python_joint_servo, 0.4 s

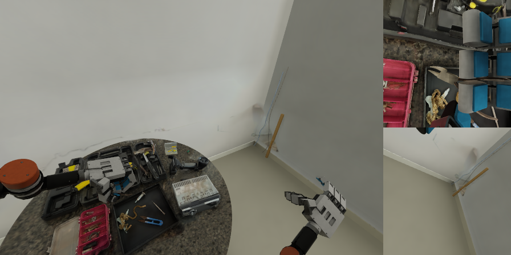R joints 114 -86 22 35 -65 -105 -13, 561 -508 45, 70 11 -71, -12 99 3, 142, tips -102 -34 150, -164 -200 127, -135 -219 125, -105 -237 123. L joints -165 -46 9 97 40 -1 67, 510 296 114, -8 17 -98, 90 -41 -14, 0, tips -98 79 126, -75 76 98, -50 91 95, -25 105 86. Torso joints 490. Base. Camera 122 -1 709, 83 0 -55, 0 -100 0
right.servo_j([1.991, -1.510, 0.384, 0.602, -1.128, -1.840, -0.224])
right.gripper.move(0.142)
right.move_thumb(-0.102, -0.034, 0.150)
right.move_index(-0.164, -0.200, 0.127)
right.move_middle(-0.135, -0.219, 0.125)
right.move_ring(-0.105, -0.237, 0.123)
left.servo_j([-2.888, -0.801, 0.153, 1.699, 0.692, -0.022, 1.174])
left.gripper.move(0.000)
left.move_thumb(-0.098, 0.079, 0.126)
left.move_index(-0.075, 0.076, 0.098)
left.move_middle(-0.050, 0.091, 0.095)
left.move_ring(-0.025, 0.105, 0.086)
torso.move(0.490)
base.move(0.000, 0.000, 0.000)

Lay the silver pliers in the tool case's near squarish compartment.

right.move_thumb(-0.102, -0.034, 0.149)
left.servo_j([-2.782, -0.511, 0.014, 1.795, 0.712, 0.048, 1.192])
left.move_ring(-0.025, 0.105, 0.085)
base.move(0.000, 0.000, 0.001)
